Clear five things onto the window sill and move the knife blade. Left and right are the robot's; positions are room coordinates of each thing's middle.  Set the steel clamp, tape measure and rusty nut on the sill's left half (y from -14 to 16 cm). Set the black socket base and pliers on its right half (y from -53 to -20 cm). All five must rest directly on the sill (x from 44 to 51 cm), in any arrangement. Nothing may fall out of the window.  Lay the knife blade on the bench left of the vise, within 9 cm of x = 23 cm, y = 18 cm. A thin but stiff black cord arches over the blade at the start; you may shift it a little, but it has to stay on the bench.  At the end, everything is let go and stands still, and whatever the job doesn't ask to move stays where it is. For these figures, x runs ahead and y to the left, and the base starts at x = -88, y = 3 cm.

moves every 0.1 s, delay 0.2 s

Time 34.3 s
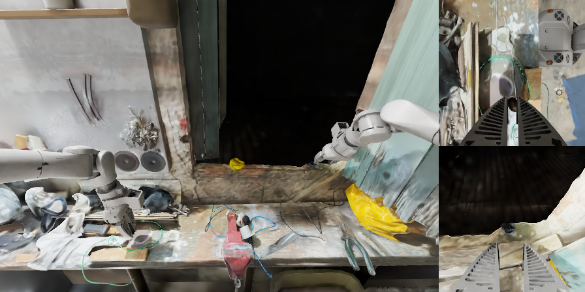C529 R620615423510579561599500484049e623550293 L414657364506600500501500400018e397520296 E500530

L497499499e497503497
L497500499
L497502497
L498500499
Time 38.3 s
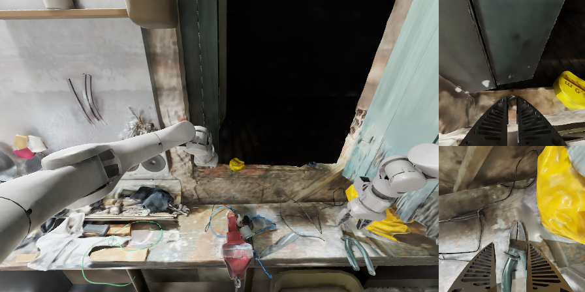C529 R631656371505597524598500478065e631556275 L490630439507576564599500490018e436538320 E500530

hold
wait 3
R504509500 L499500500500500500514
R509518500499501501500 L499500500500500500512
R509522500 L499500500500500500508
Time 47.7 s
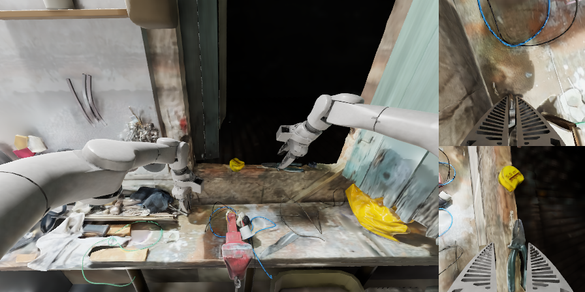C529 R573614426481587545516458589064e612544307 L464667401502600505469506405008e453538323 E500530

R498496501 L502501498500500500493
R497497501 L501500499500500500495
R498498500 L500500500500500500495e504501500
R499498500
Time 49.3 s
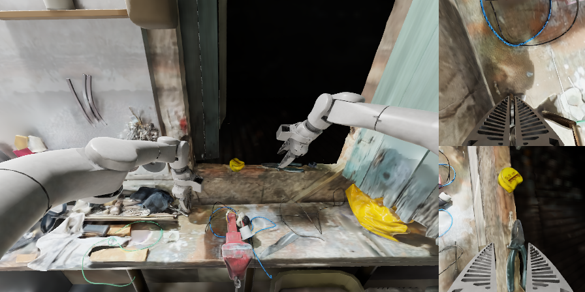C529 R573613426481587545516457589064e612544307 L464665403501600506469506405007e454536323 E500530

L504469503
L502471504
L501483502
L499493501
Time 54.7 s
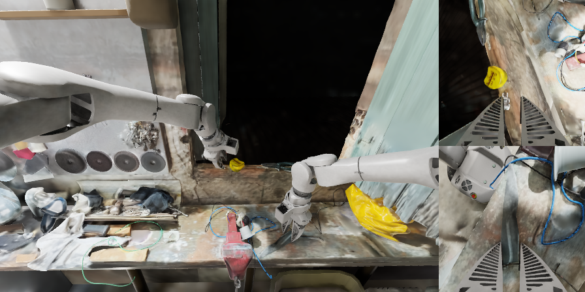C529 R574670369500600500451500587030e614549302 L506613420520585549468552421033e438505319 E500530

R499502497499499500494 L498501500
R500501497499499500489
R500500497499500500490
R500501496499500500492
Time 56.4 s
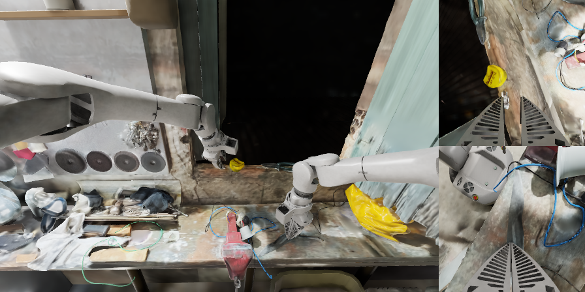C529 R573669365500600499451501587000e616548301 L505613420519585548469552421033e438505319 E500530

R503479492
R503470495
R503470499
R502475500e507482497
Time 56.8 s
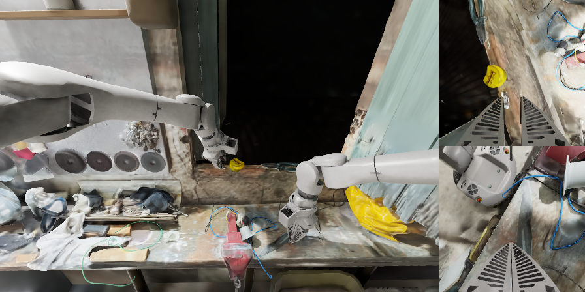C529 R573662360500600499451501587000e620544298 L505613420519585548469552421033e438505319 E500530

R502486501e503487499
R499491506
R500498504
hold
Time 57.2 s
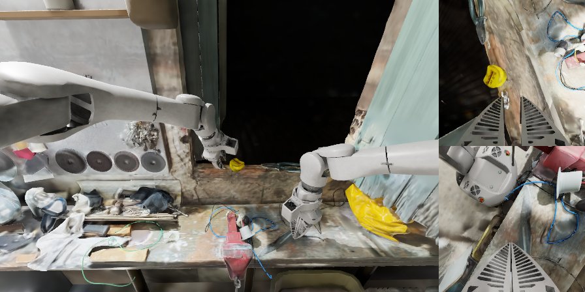C529 R574655359500600499451501587000e622540296 L505613420519585548469552421033e438505319 E500530

hold
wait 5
R498504507500500500520
R496508515500500500520
R493513518499500500537
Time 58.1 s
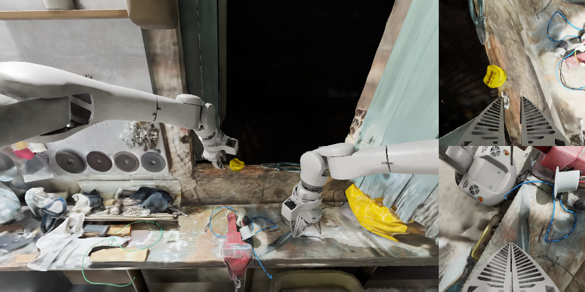C529 R574656361501600500451500587006e621540298 L505613420519585548469552421033e438505319 E500530

R492516519499500500526
R494521514499499500517
R495524509499499500506
R496521504
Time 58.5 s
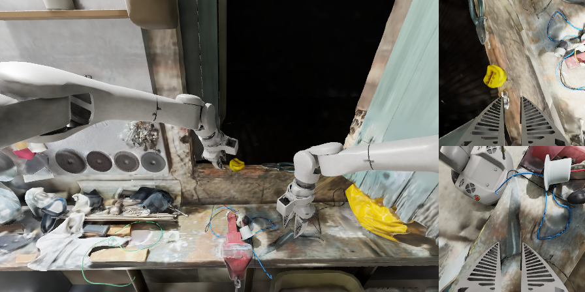C529 R573661369501600500452501588044e616543302 L505613420519585548469552421033e438505319 E500530

R496517501
R497513499
R497511498
R497508499
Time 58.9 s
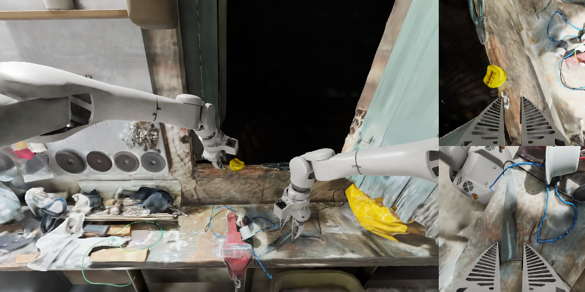C529 R572668370501600499452502587046e613547305 L505613420519585548469552421033e438505319 E500530

R498505499
R498503499e499497502
R498502500e499496502
R499499502
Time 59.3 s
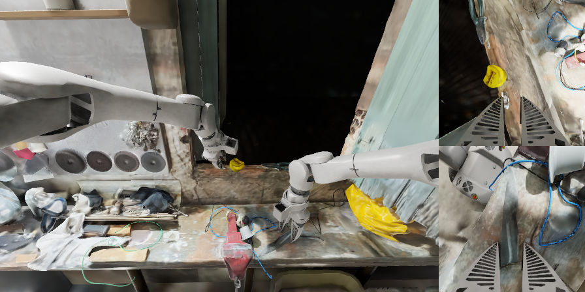C529 R572671369501600498452502587046e612548305 L505613420519585548469552421033e438505319 E500530

R499500501
hold
hold
R500501499
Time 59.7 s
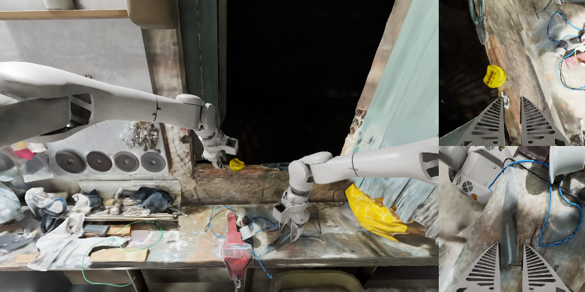C529 R572671369501600499451501587046e612547305 L505613420519585548469552421033e438505319 E500530

hold
hold
R500502499
R500502499
R501502498
R501502498
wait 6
R500500500500500500495
R500501500500500500495
R500501501500500500488
R500501501500500500488
R501500500500500500488
R501500499500500500488
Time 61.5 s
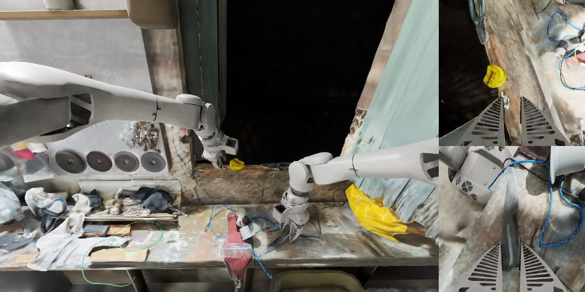C529 R572671370501600499451501587034e612547305 L505613420519585548469552421033e438505319 E500530

R500500499500500500494
R500500499500500500494
R500500500500500500494
R500500500500500500504
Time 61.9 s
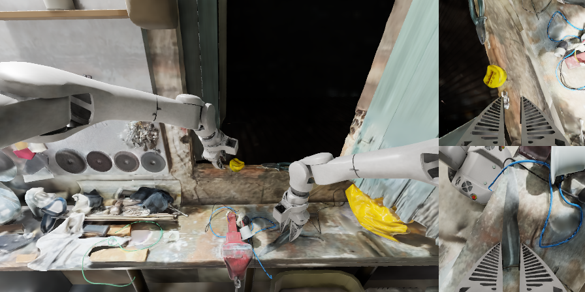C529 R572671370500600499451501587034e612547305 L505613420519585548469552421033e438505319 E500530

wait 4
R501499495
R503498491
R504497487
R504497485
R504492487
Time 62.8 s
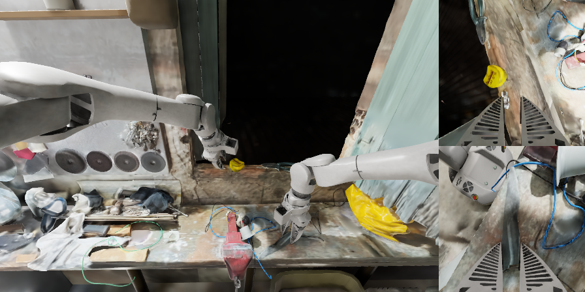C529 R573671366500600499451501587034e615546303 L505613420519585548469552421033e438505319 E500530

R503486490
R503475494
R503468497
R502469500
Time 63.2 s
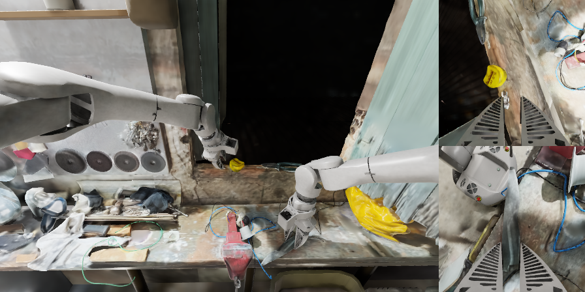C529 R574666359500600498451502587034e619543299 L505613420519585548469552421033e438505319 E500530

R501474501
R501485502
R501493503
R501498502
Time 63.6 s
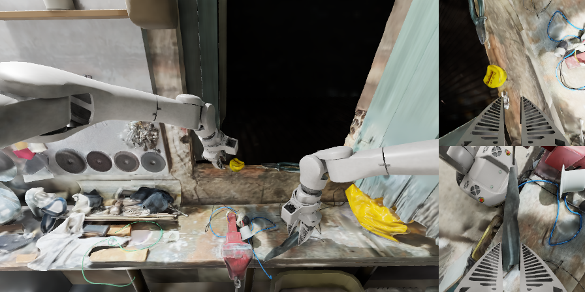C529 R574657359500600499451501587034e622539297 L505613420519585548469552421033e438505319 E500530

R501498502
R501498502
R500498502
R500499502
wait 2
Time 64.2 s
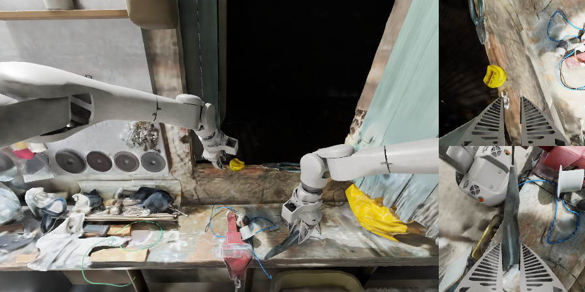C529 R574657359500600499451501587034e623538297 L505613420519585548469552421033e437504318 E500530

R500487501500502500500 L489501496499498500500
R500475501 L479502492498496499500
R496458502501504501500 L461502486496492499500
R494445504502505501500 L448502482495490499500
R476449507503507501500 L439502479495489498500
R457458509504508502500 L437502478494488498500e456501480
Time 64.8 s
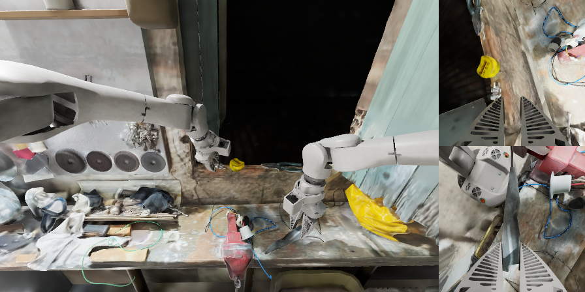C529 R574643358501600499455501589034e623534297 L492615414515588546477548416033e429504315 E500530

R441476507503508501500 L435502478494488498500
R433490508503507501500e463490539 L435504478494488499500
R428499505502506501500e455496541 L435503477494488499500
R429497507503506500500 L438501478494488498500
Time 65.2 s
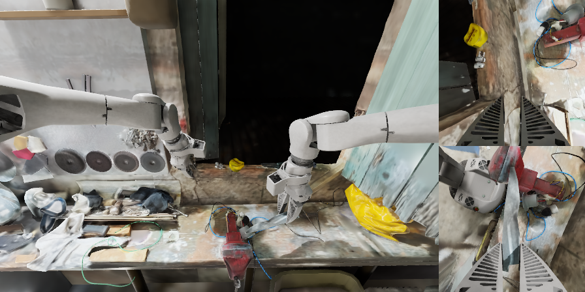C529 R553631361499600503467496594034e615529305 L466617405510591540492541409033e413503307 E500530

R429500504502506500500 L440501478494488498500
R429504499501506500500 L444501480494489498500e472507475
R429505497501505501500 L459500486496492498500e479508481
R428506494500504501500 L470504488497494499500
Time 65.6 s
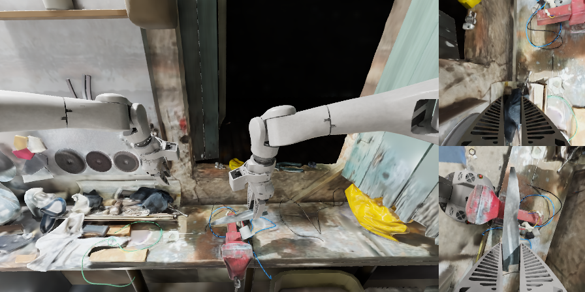C529 R525629365499600508476492597034e594530318 L442617396506594533507533406033e403503299 E500530

R428506492500504500500 L485502494
R427505491500504500500 L495499500
R432514490500503501500
R438522490500502501500
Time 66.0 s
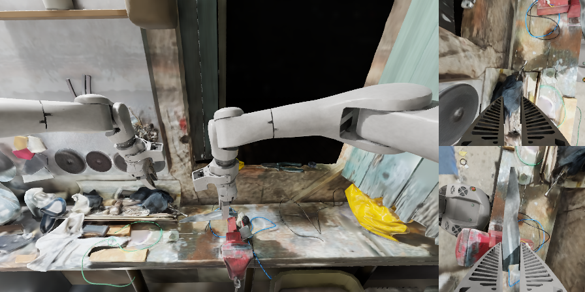C529 R498630364499600510483490598034e570537323 L435619393505595531512530405033e399505295 E500530

R460536491
R478545494
R493552495
R499554495
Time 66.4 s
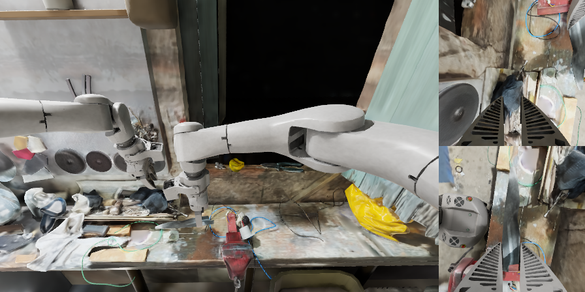C529 R482642362499599510485489598034e552546320 L435618393505595531512530405033e399505295 E500530

R501551495
R501548495e495523490
R500535498e495515493
R498522501
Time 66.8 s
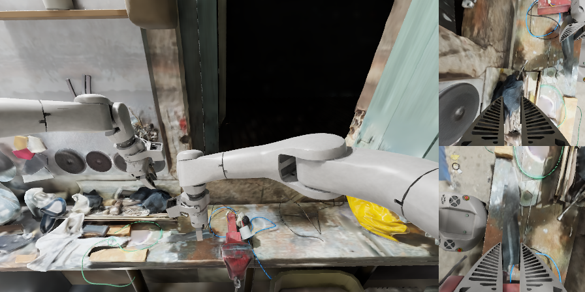C529 R483661362499599510485490598034e550556316 L435618393505595531512530405033e399505295 E500530

R498516504
R499514505
R498509502
R498504499
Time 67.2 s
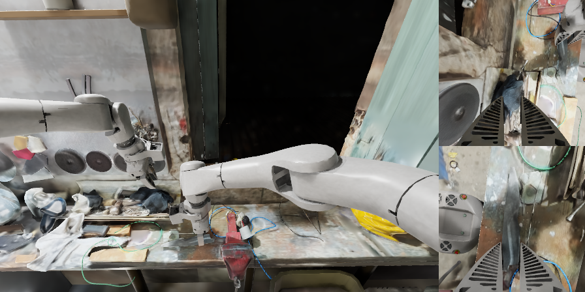C529 R482668364499599510485490598034e548559314 L435618393505595531512530405033e399505295 E500530

R499502497
R500503497
R500503498
R500502498
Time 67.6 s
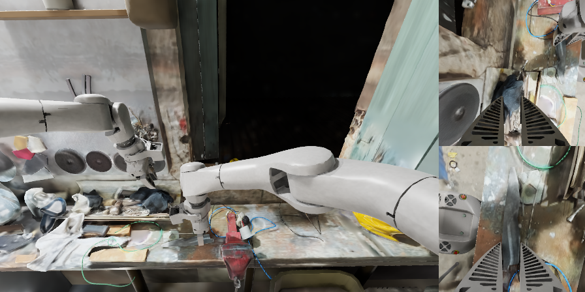C529 R482668365498599510485490598034e547560314 L435618393505595531512530405033e399505295 E500530

hold
hold
R500501500500501500514
R500501500501501500510
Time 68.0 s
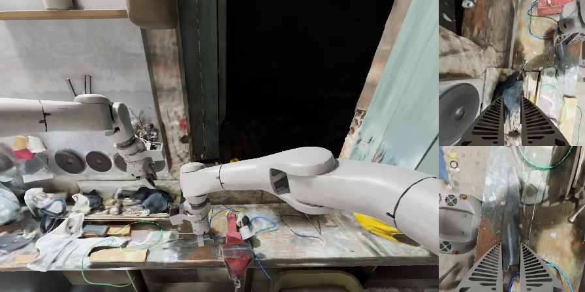C529 R482669364498600510485490598034e547560314 L435618393505595531512530405033e399505295 E500530

R499500500500500500506
R498499499
hold
hold
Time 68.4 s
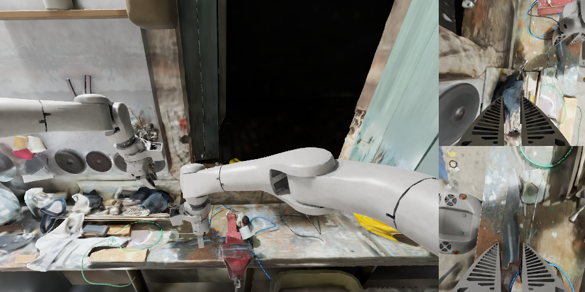C529 R482669364499600509485491598043e547560314 L435618393505595531512530405033e399505295 E500530

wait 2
R500491501
R501483500
R502475499
R503471500
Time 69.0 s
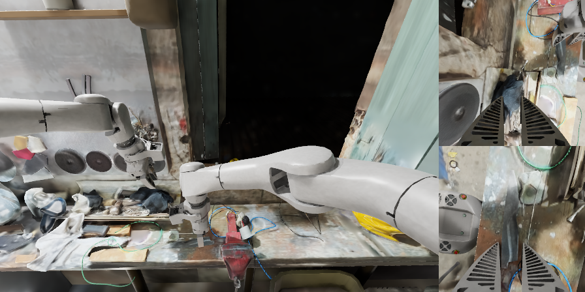C529 R482666364499599510485490598043e548558315 L435618393505595531512530405033e399505295 E500530

R508460501500501500511
R513451501500501500511
R515447503501500500540
R515447503501500501540
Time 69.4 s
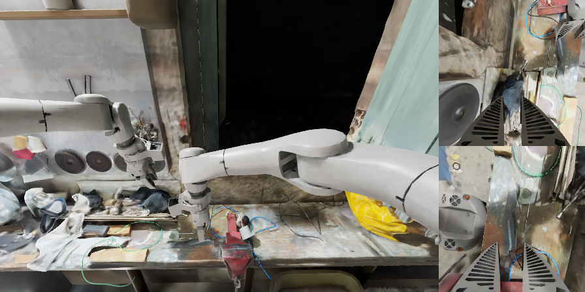C529 R485651363499600510485490598052e553550319 L435618393505595531512530405033e399505295 E500530

R512459503500501501527
R509472503500501500509
R504486500
R500495499e501491502
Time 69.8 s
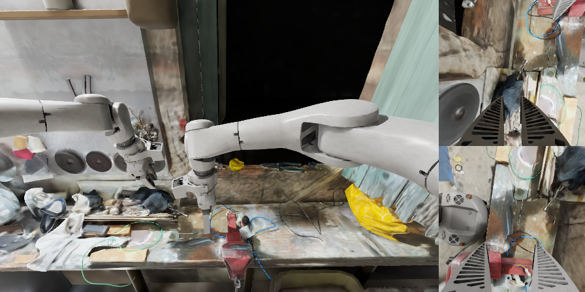C529 R489635364499599510486490598095e559540323 L435618393505595531512530405033e399505295 E500530

Re500494501
R500499502
hold
hold
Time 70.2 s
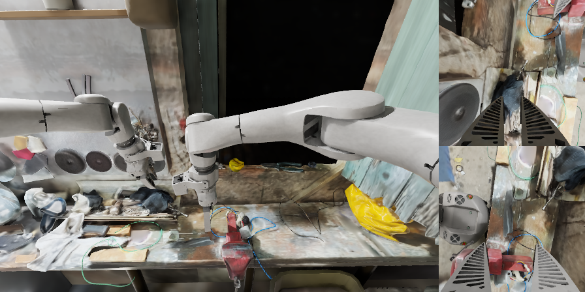C529 R489634364498599510486490598095e560537323 L435618393505595531512530405033e399505295 E500530

hold
hold
hold
hold
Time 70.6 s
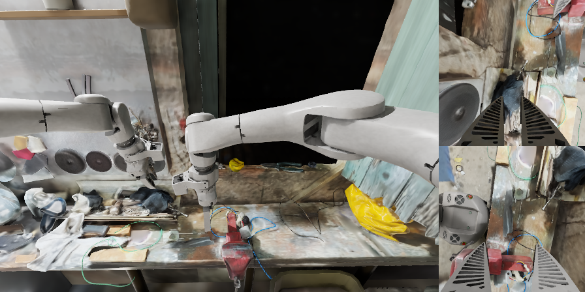C529 R489634364498599510486490598095e560537323 L435618393505595531512530405033e399505295 E500530

hold
hold
hold
hold
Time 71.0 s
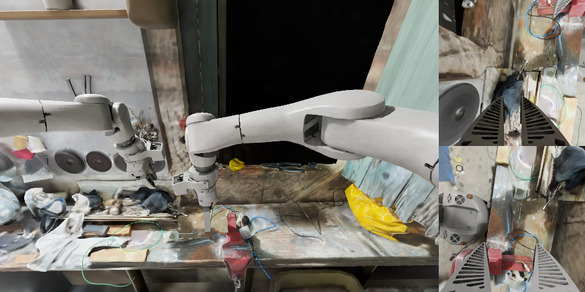C529 R489634364498599510486490598095e560537323 L435618393505595531512530405033e399505295 E500530

hold
hold
hold
hold
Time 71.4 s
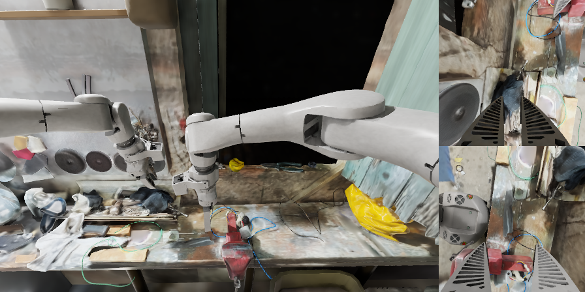C529 R489634364498599510486490598095e560537323 L435618393505595531512530405033e399505295 E500530

done
